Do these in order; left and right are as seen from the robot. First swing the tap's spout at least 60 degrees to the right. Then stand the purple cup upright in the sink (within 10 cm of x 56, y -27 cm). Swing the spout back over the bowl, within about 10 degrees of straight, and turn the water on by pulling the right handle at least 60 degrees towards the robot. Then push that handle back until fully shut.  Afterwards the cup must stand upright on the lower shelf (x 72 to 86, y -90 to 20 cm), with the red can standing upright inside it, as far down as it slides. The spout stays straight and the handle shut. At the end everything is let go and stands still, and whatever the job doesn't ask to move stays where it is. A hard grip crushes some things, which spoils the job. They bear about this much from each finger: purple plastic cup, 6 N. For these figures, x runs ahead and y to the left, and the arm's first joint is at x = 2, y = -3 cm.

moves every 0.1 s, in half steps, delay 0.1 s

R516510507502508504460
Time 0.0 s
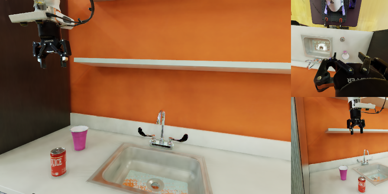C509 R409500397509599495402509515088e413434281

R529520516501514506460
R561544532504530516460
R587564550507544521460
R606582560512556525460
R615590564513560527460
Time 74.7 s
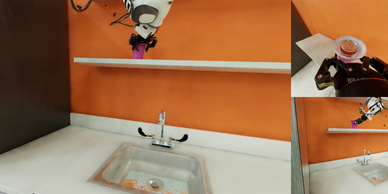C509 R489465473468550580593501537082e441441322

R496498497
R496496497
R496496497
R496496497
hold
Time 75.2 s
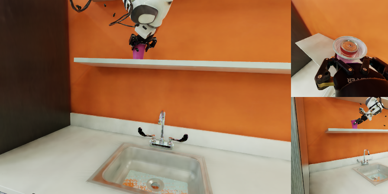C509 R488465473468550580593500537082e441441322

hold
hold
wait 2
R506498490500500500507
R508496482500500500507
R515492464500500500506
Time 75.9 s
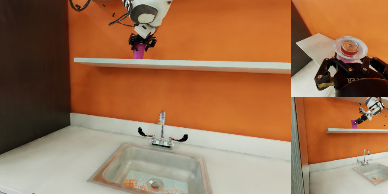C509 R488464473468550580593500537085e440440322

R520488453
R526470431
R527454412
R529440399
R529434395
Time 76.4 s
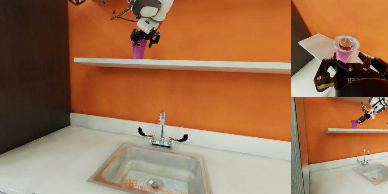C509 R493459465470550581594500535088e438438317

R523446410
R514458426
R504480454
R499496473
R495504487
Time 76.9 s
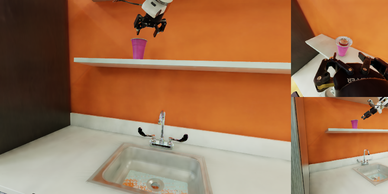C509 R497449451470550582594499535088e435436311

R495506491
R498506492
R498504492
R501502493
R502500495
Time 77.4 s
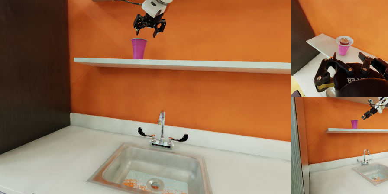C509 R497450450469550581593500536088e435436311

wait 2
R501496502
R502496504
R502496504
R502496504
R502498504
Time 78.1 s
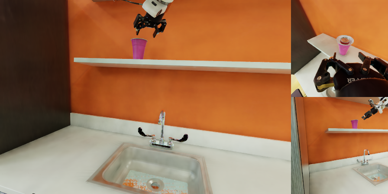C509 R497450449468550580593500537088e435436311

hold
hold
hold
hold
hold
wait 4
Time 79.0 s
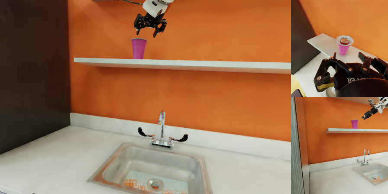C509 R497450450468550580593500537088e435436311

hold
hold
hold
hold
hold
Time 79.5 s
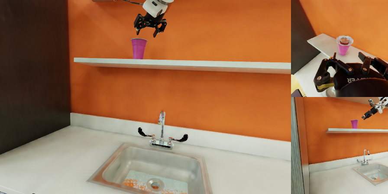C509 R497450450468550580593500537088e435436311

done
